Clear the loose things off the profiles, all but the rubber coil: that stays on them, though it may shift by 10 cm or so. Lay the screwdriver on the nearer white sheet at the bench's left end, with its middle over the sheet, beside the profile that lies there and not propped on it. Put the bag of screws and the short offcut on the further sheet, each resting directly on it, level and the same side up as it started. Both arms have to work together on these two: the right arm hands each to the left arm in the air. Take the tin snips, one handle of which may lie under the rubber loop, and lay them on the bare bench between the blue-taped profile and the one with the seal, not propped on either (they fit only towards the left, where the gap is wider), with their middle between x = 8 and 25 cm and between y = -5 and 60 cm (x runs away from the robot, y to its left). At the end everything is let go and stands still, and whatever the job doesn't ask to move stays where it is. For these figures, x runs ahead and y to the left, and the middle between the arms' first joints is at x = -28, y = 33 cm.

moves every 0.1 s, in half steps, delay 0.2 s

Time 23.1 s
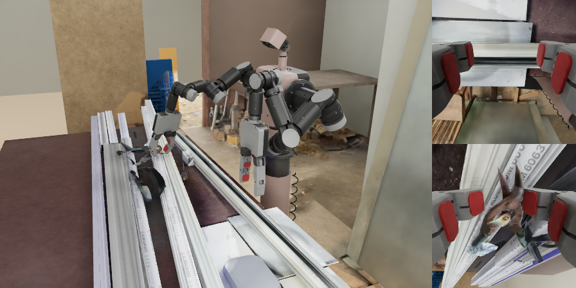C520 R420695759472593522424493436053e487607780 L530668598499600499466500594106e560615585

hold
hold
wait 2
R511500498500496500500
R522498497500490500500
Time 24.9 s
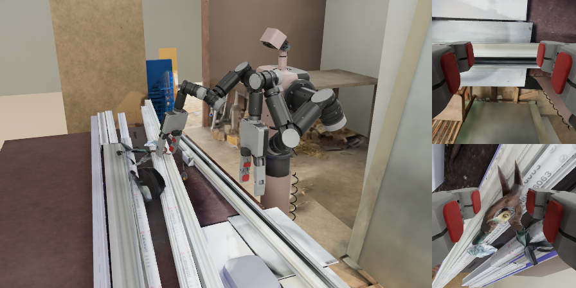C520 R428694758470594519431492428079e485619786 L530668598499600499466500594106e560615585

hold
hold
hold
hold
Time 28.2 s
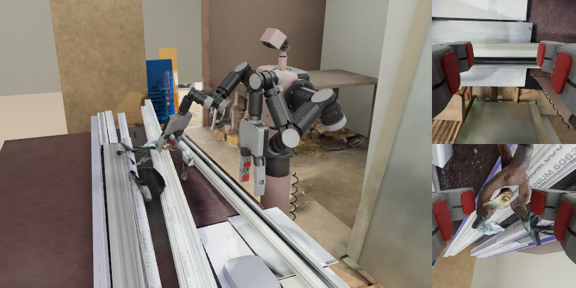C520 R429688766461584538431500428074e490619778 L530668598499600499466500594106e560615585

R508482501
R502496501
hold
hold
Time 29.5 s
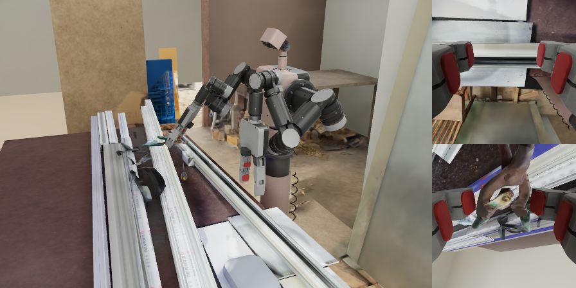C520 R440678751446584512477499403075e492630783 L530668598499600499466500594106e560615585

R533502435498440499500
R532502433498440499500
R532500433498440499500
R533500429497440501500e514530515
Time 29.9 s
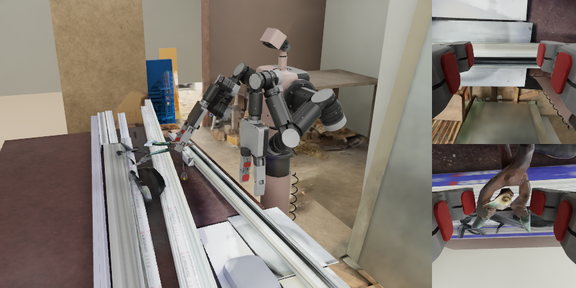C520 R447678736447584486524499403075e493637787 L530668598499600499466500594106e560615585

R532502424497442501500e523534508
R539506416496442499500
R540504414496442501500
R540506408496442501500e511514499
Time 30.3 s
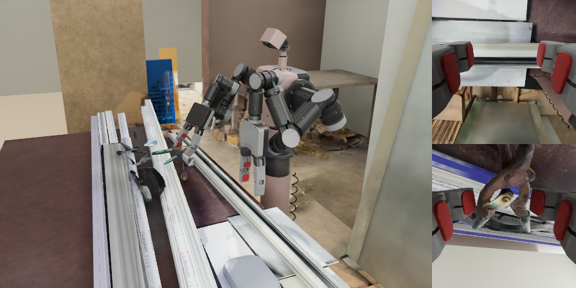C520 R455680719459584463566499425075e494641791 L530668598499600499466500594106e560615585

R540508402497444501500e519512483
R545510395494448500500
R547512394494450500500
R544512397495454502500
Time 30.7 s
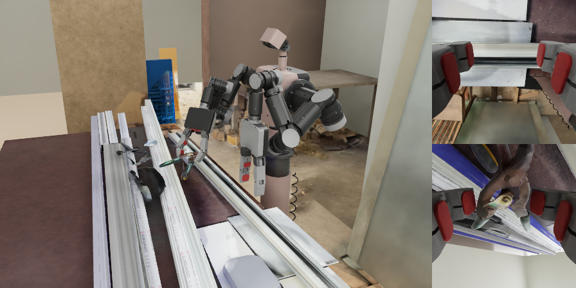C520 R466682697479582447592498461074e495641790 L530668598499600499466500594106e560615585

R543514394495456502500e511478457
R543514394494456500500e509468450
R548510392494456500500
R538516409496464501500
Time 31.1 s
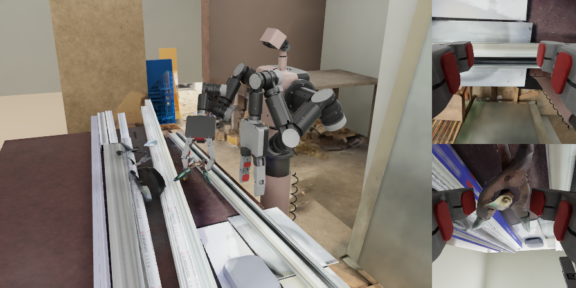C520 R477686674499580440600498496074e495636784 L530668598499600499466500594106e560615585

R530522424496470501500
R519536445497482501500
R510550465500492500500e507480479
R506558483e504496493
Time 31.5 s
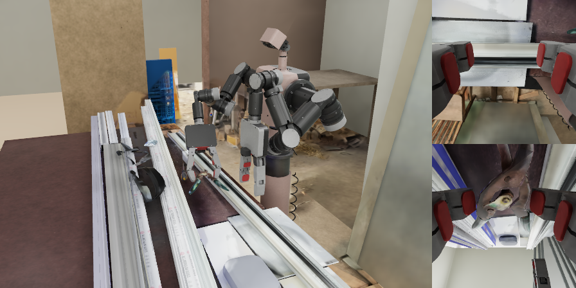C520 R484690659512578439598499518074e496627776 L530668598499600499466500594106e560615585

R499556491
R499552496
R501546498
R498534499
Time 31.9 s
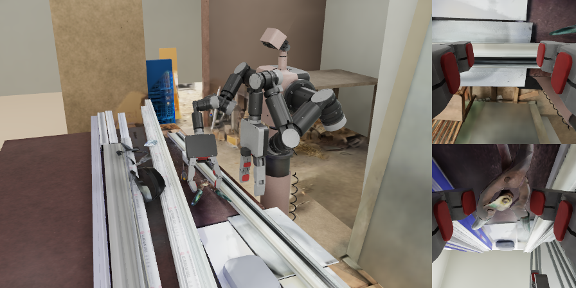C520 R485703655514578440598499521074e498626773 L530668598499600499466500594106e560615585

R498526499
R498514499500500500515
R500502500500500500515
R499498502500500500533
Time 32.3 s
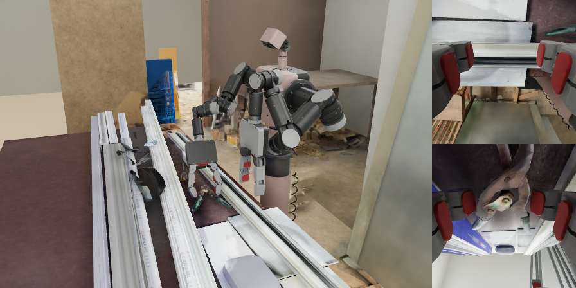C520 R485709655513579440598499521074e499627772 L530668598499600499466500594106e560615585

R497500501500502500517
R498500499499502502506
R498498499
hold
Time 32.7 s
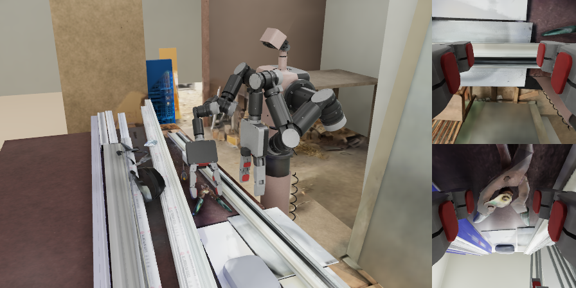C520 R485708655513578439598499520099e499628773 L530668598499600499466500594106e560615585

hold
hold
hold
hold
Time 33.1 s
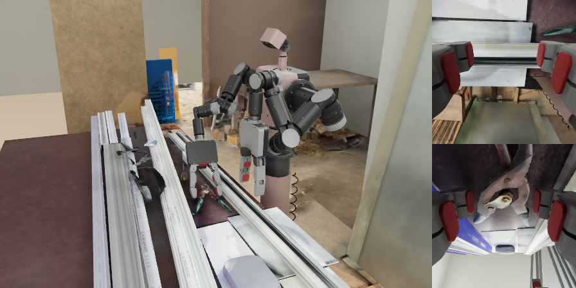C520 R485708655513578439598500520098e499629773 L530668598499600499466500594106e560615585

hold
hold
R496484511
R495466521498498499500
R490454530
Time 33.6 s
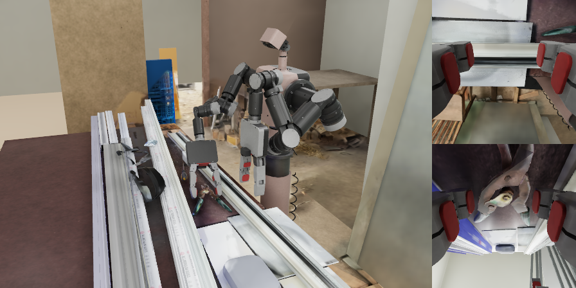C520 R485706656513578439598500520099e498629774 L530668598499600499466500594106e560615585

R488448536
R479440548
R472436558
R459438577506500502460
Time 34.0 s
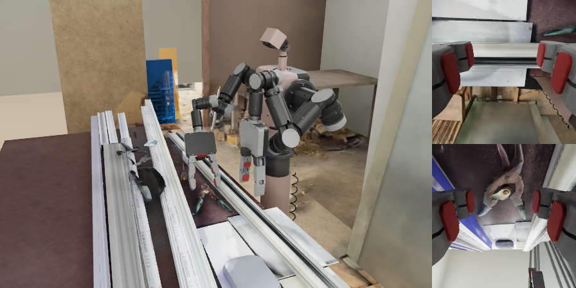C520 R483696664514578439598499521099e493630781 L530668598499600499466500594106e560615585

R450440589512502502460
R445458599521508505479
R443476605529510508475
R445488606533510509505
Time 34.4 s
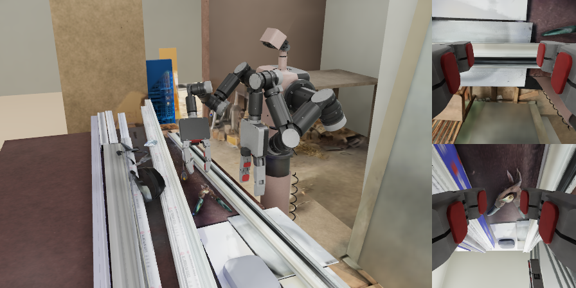C520 R473685683511584446598499518032e487623787 L530668598499600499466500594106e560615585

R445492606535510508500
R448502607532508507500
R450508610525508507500
R460520603515506505500
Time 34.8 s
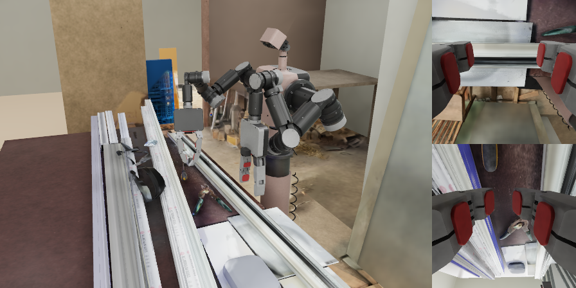C520 R462684705503595468599501512036e482615790 L530668598499600499466500594106e560615585

R469528595508502503500
R479528573
R487520550
R494510523
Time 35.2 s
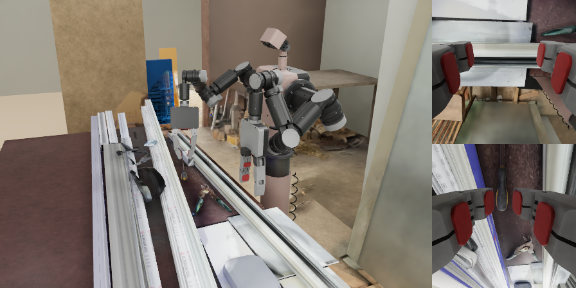C520 R455688723500597475600502509035e480615797 L530668598499600499466500594106e560615585

R497504508
hold
hold
hold
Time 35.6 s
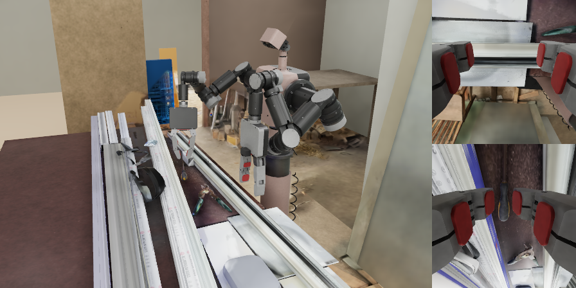C520 R454690728500597475600502509034e479618801 L530668598499600499466500594106e560615585

hold
hold
hold
hold
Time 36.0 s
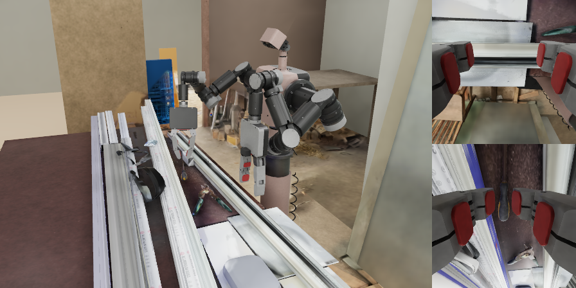C520 R454690728500597475600502509035e479618801 L530668598499600499466500594106e560615585

hold
hold
hold
hold
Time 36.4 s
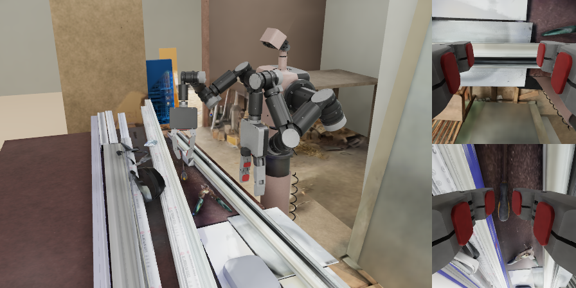C520 R454690728500597475600502509036e479618801 L530668598499600499466500594106e560615585

hold
hold
hold
hold
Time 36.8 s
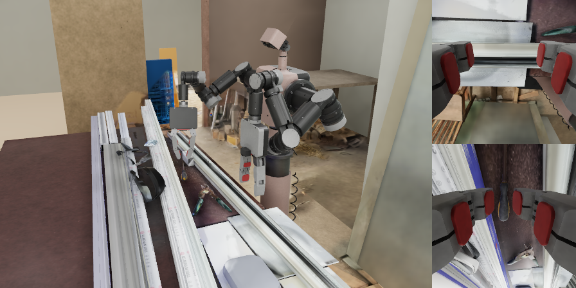C520 R454690728500597475600502509035e479618801 L530668598499600499466500594106e560615585

hold
hold
hold
hold
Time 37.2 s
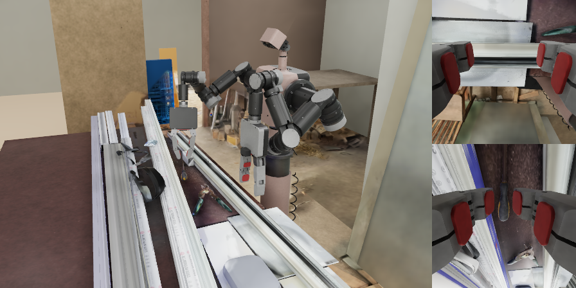C520 R454690728500597475600502509034e479618801 L530668598499600499466500594106e560615585

hold
hold
hold
hold
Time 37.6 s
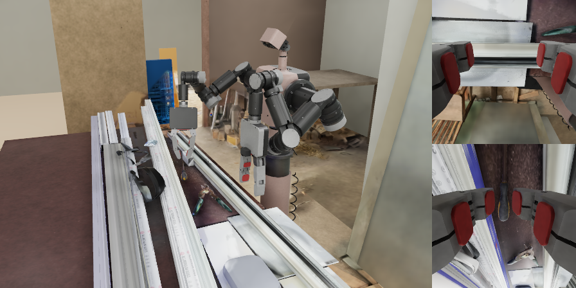C520 R454690728500597475600502509034e479618801 L530668598499600499466500594106e560615585

hold
hold
hold
hold
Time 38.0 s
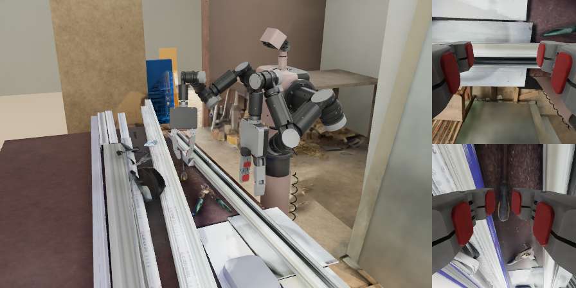C520 R454690728500597475600502509036e479618801 L530668598499600499466500594106e560615585

hold
hold
hold
hold
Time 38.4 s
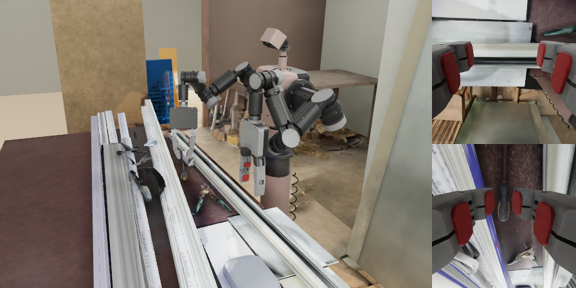C520 R454690728500597475600502509035e479618801 L530668598499600499466500594106e560615585

hold
hold
hold
hold
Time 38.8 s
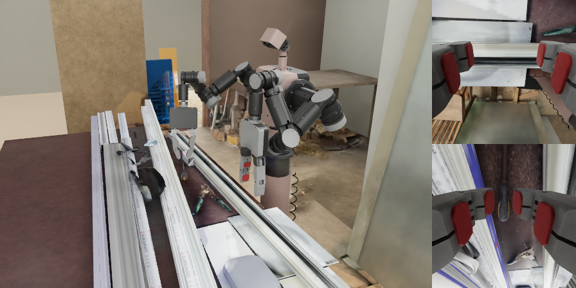C520 R454690728500597475600502509036e479618801 L530668598499600499466500594106e560615585

hold
hold
hold
hold
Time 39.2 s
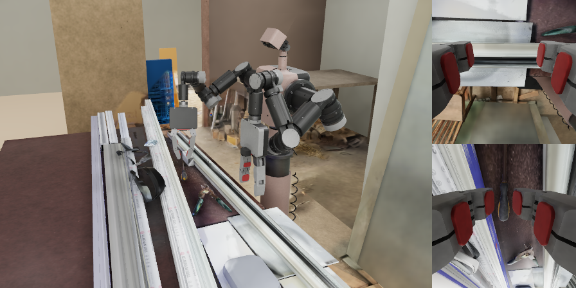C520 R454690728500597475600502509034e479618801 L530668598499600499466500594106e560615585

hold
hold
hold
hold
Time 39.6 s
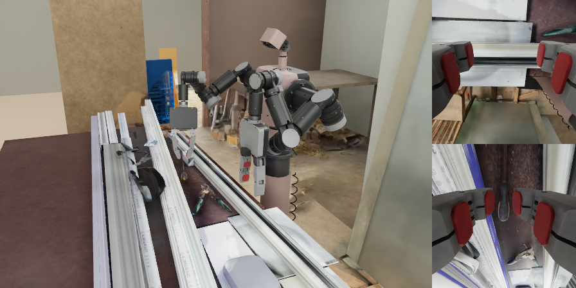C520 R454690728500597475600502509033e479618801 L530668598499600499466500594106e560615585

hold
hold
hold
hold
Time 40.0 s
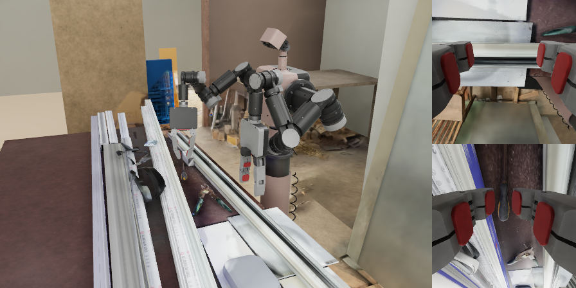C520 R454690728500597475600502509034e479618801 L530668598499600499466500594106e560615585

hold
hold
hold
hold
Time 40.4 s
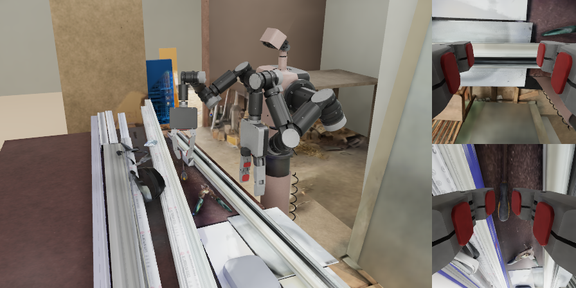C520 R454690728500597475600502509036e479618801 L530668598499600499466500594106e560615585

hold
hold
hold
R502518494
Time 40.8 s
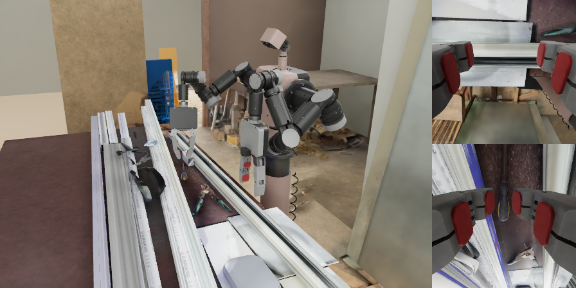C520 R454690728500597475600502509036e479618801 L530668598499600499466500594106e560615585

R502536488
R503552486499498502500 Le519482477
R506562483499498504500 Le524476468
R506552487 L504500495
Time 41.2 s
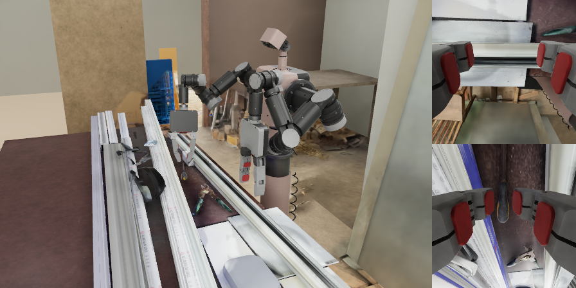C520 R454696726500597475600503510036e480621801 L530668599498600500467499594106e561615584

R503536492
R500530494e515526486
R503530492e518528485 Le521476476
R505530491 Le522476474
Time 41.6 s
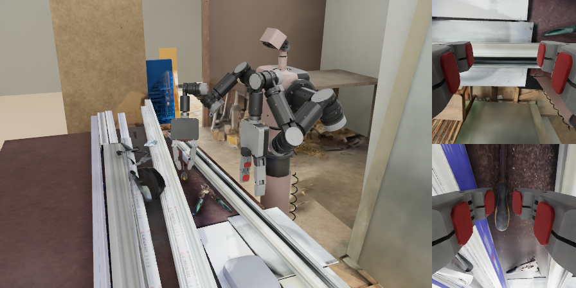C520 R455705724498597475599504510034e482627801 L530668598498600500466500594106e563612581

R503528492 L503500497
R501516496502498501493
R501504498500498500494
hold
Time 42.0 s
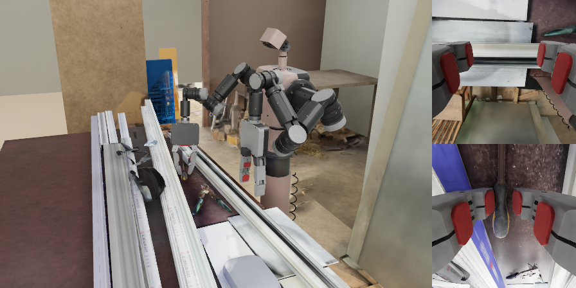C520 R455711723499597475599504511025e484630799 L530668598499600499466500594106e565610579

R500500500500500500495e508510494
R501500490500500500495e510506482
R504500476 Le507490492
R509500474500496500500 Le507490492
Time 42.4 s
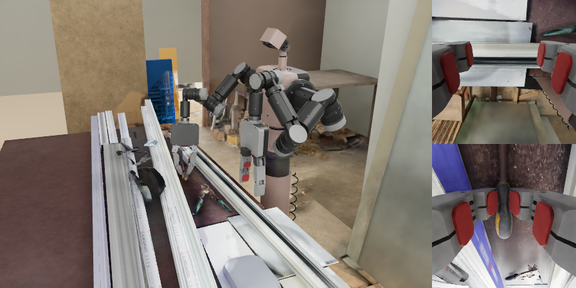C520 R455710722499597475599504511024e485631797 L530668598499600499466500594106e565610578

R517500474501492498500
R527500477501484496500
R535500478502476494500
R536500468499478496500
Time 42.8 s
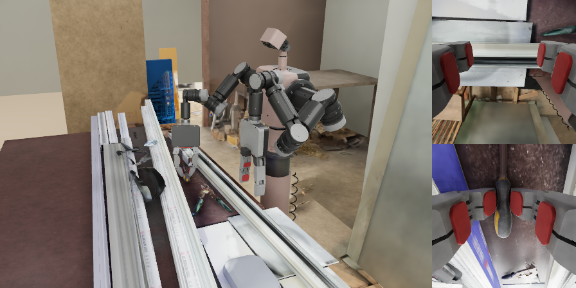C520 R459711717502597475598502517023e486629792 L530668598499600499466500594106e566609578

R534498457498482495500
R526498450495490496500
R519498445494496498500
R512500458496498499500
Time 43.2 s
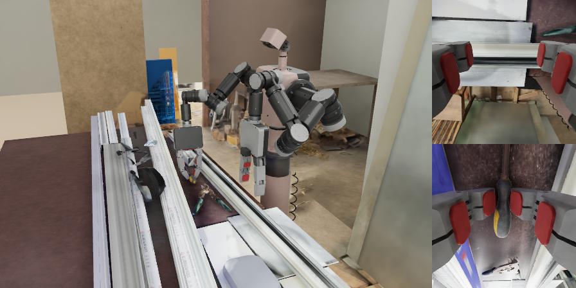C520 R466711708509596474595499530023e487624786 L530668598499600499466500594106e566609578

R509498469497500497500
R503498484498500499514
R501498496500498500514
R502498501500500500510
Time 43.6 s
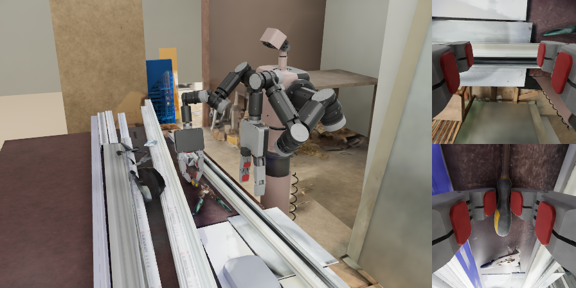C520 R467710701510595472595499530033e489622782 L530668598499600499466500594106e566609578

R501498503
R498478506
R497460514
R492440518
